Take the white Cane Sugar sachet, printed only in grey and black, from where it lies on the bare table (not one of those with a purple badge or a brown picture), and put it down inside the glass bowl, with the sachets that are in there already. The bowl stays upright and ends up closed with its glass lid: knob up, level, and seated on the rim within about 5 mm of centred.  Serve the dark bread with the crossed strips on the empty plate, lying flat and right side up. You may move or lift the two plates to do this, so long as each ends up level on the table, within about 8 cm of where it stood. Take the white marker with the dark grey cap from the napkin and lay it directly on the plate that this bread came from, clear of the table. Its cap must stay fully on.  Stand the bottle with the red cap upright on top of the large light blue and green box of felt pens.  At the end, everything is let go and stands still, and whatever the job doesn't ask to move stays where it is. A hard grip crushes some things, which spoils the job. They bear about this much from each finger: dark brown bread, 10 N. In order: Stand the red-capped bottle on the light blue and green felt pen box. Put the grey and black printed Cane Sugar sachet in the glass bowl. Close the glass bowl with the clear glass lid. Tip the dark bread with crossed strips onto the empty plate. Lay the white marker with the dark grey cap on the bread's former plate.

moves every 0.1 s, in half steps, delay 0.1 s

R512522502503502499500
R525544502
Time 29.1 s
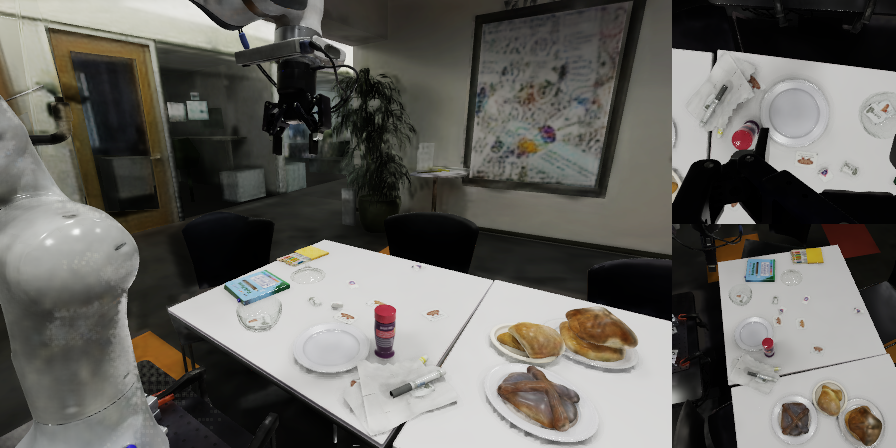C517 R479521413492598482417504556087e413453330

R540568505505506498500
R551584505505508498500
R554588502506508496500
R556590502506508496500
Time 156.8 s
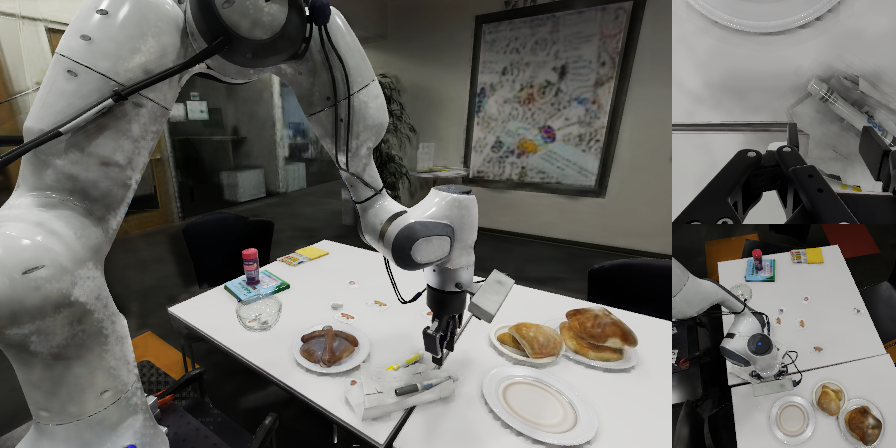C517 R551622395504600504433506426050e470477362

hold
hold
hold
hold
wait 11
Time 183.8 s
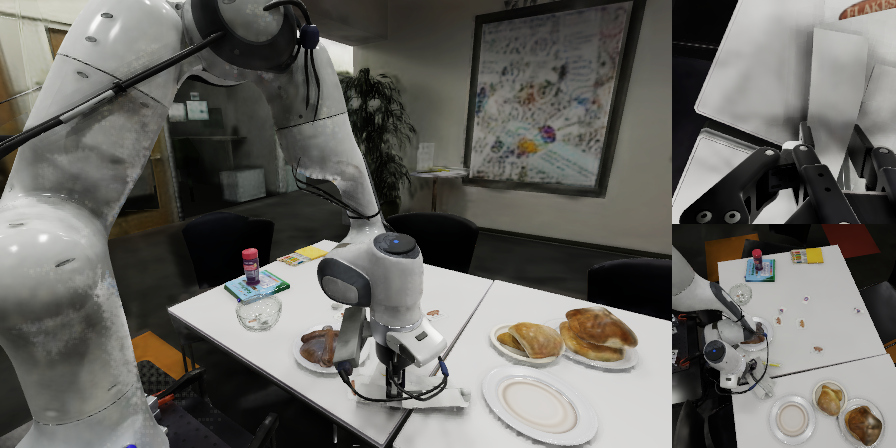C517 R524636382504599514522486596032e466476369

R494490500
R497492503
R499494504
R501498504
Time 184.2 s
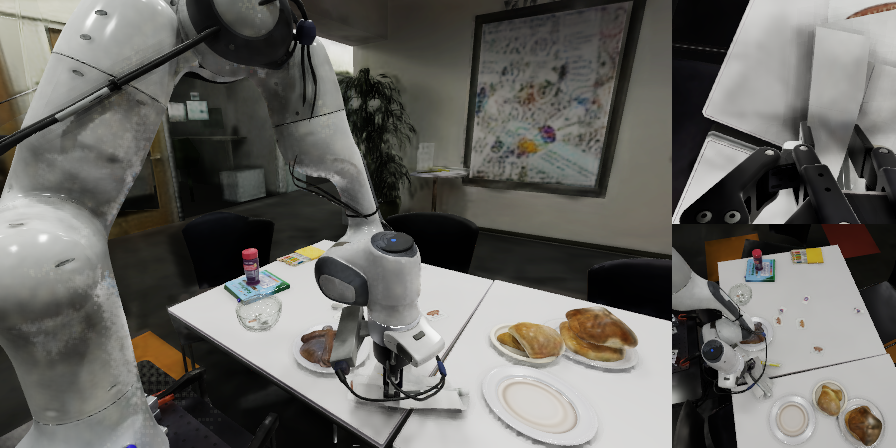C517 R523635382503599514522486596032e465475368

hold
hold
hold
hold
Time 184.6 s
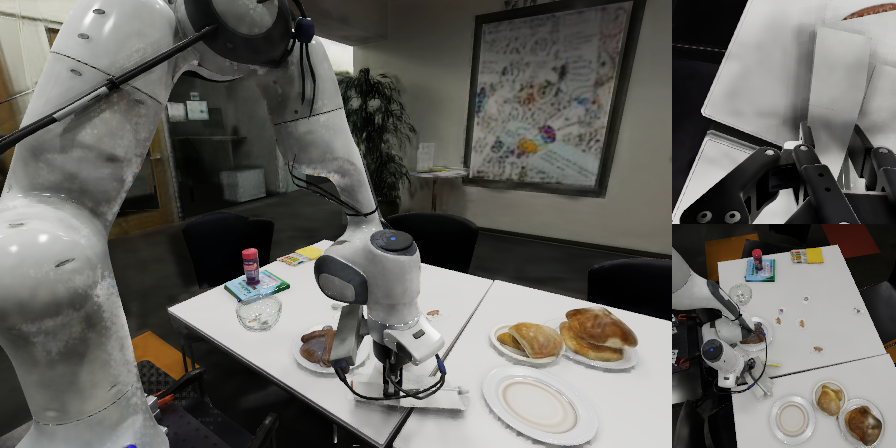C517 R523635382504599514522486596032e465475368

hold
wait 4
R503502499500500500505
R501502496500500500505
R502502494486500504505
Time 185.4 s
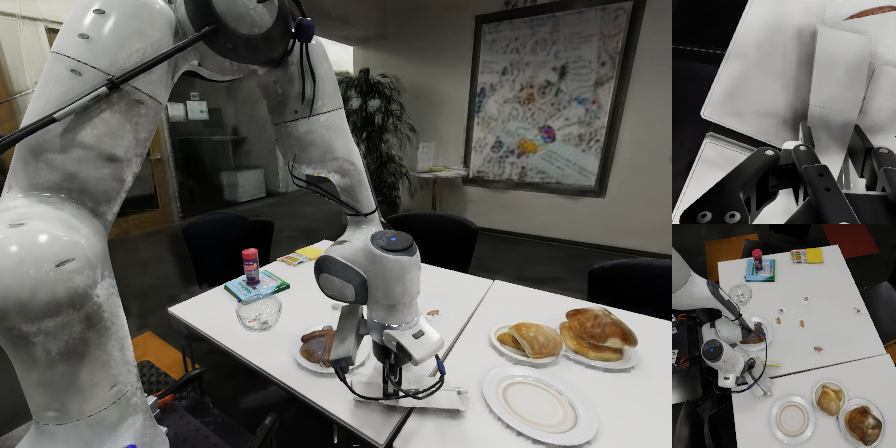C517 R523635382503599514522485596034e465475368

R502500494472500507500
R501500498459502509500
R499502504453502509500
R500504506451502507500
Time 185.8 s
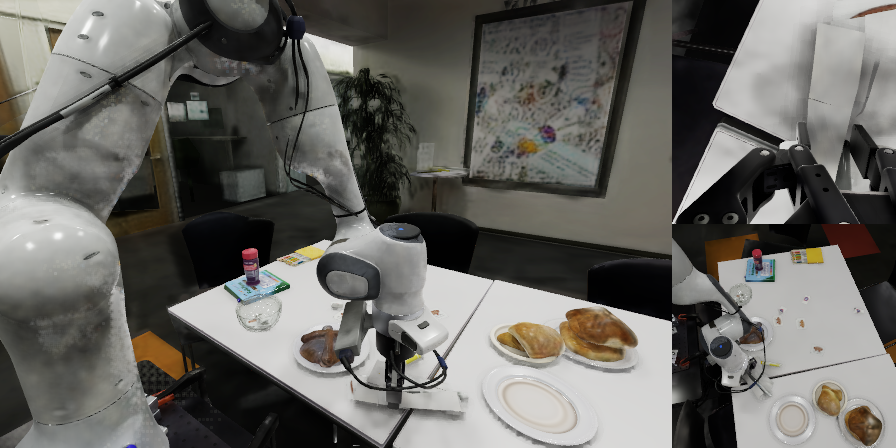C517 R523634381498600503521497598037e461475374

R506506500452502505500
R515508494464504500500
R518508489475504498500
R519506487486504497500
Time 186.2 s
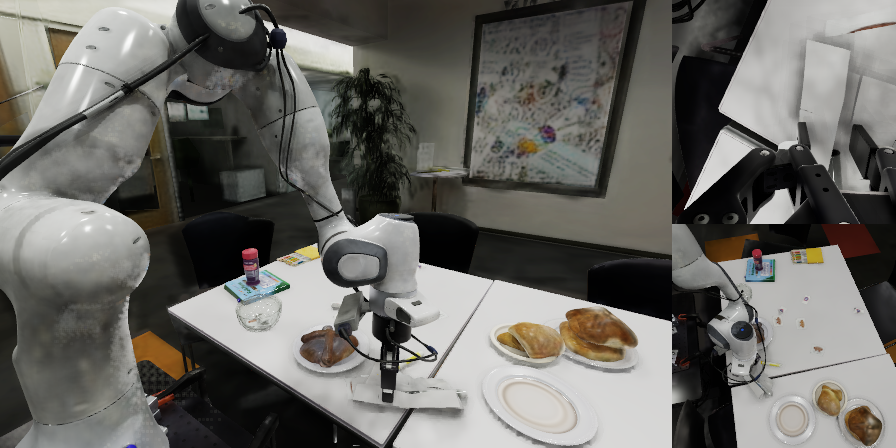C517 R521634383494599485521516597037e453478385

R517504489491502497500
R515500493492502497500
R512500496495502496500
R509502499
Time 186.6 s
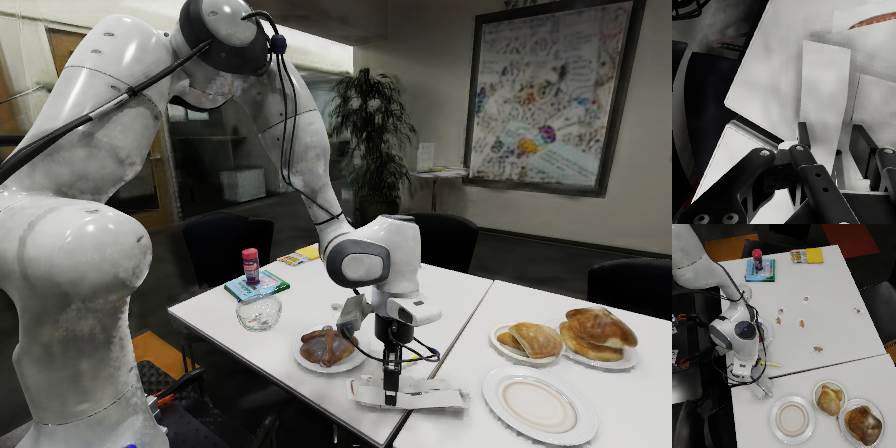C517 R522634381494598481521519596037e453480388

R506502502
R504502501
hold
hold
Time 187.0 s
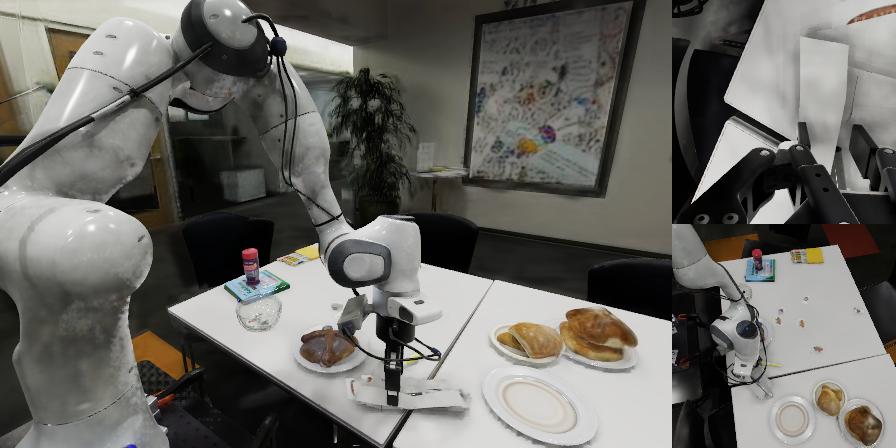C517 R523634381495598480522521595037e453480389

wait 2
R501500496
R501500492
R501502490507500498508
R499502489511500498508
R499506489525498494506
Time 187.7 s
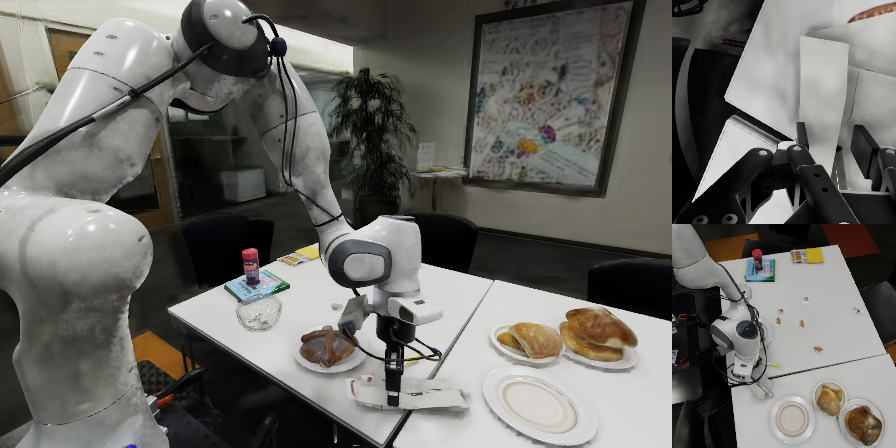C517 R523634381495598480523521595042e453480388

R494508494539498492500
R491502497534498495500
R489494496522498497500
R487492500511498498495
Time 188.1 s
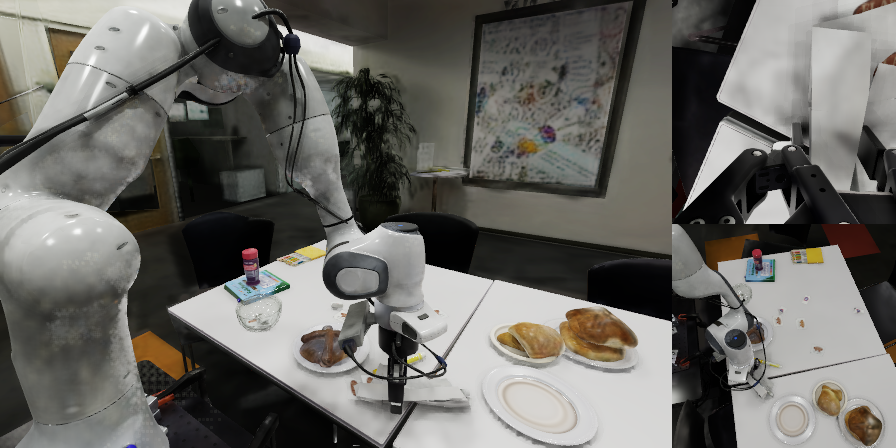C517 R524636380498600492523508597045e459479382

R487492508508498496495
R485490507505498498491
R484490503503498499495
R486490497500498500492
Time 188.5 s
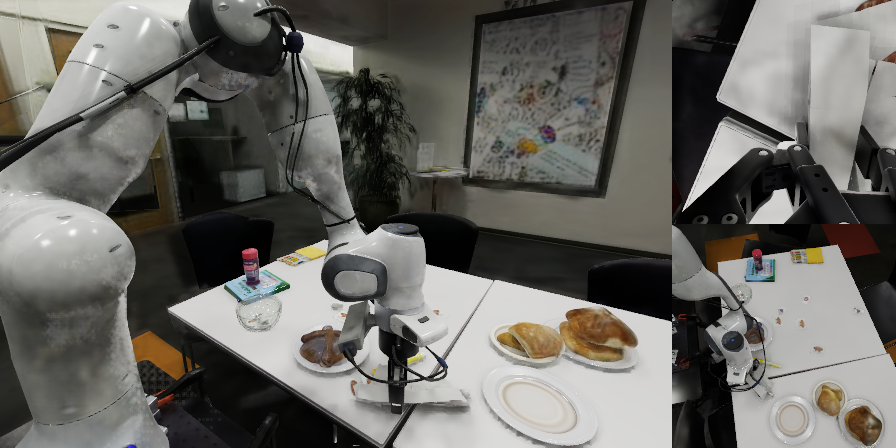C517 R524636380499600494523506597036e460478380

R487490494
R490490492496498501493
R491490490
R491490490493500502494
